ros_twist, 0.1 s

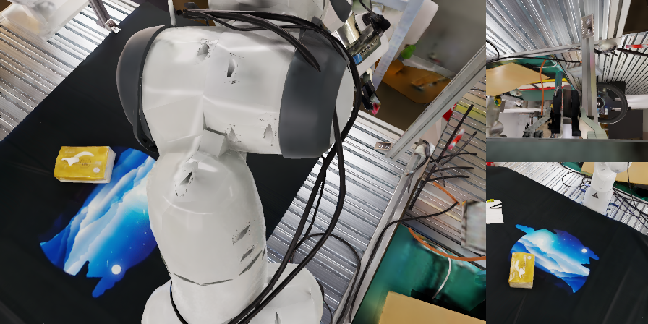R 537 -13 202, -17 -73 -66, 97 -23 0, 9. Camera 12 -28 859, 33 25 -91, 55 -83 -3

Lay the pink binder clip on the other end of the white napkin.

twist: {linear: {x: -0.039, y: 0.347, z: -0.161}, angular: {x: 0.71, y: -0.47, z: -0.05}}
gripper: {position: 0.000}
